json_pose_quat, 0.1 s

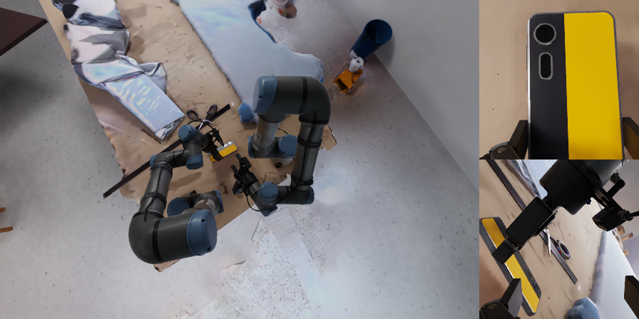R 84 -39 175, 94 6 -32, 31 -49 81, 87. L 180 11 51, -31 -27 -91, -95 0 32, 78. Camera -56 13 1163, 13 -8 -99, -50 -87 0
{"right": {"position": [0.084, -0.039, 0.175], "rotation": [0.271, 0.693, 0.427, 0.514], "gripper": 0.087}, "left": {"position": [0.180, 0.011, 0.051], "rotation": [0.209, 0.707, -0.675, -0.018], "gripper": 0.078}}

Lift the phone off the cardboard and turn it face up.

{"right": {"gripper": 0.088}, "left": {"position": [0.180, 0.010, 0.066], "rotation": [0.254, 0.727, -0.632, -0.087], "gripper": 0.038}}
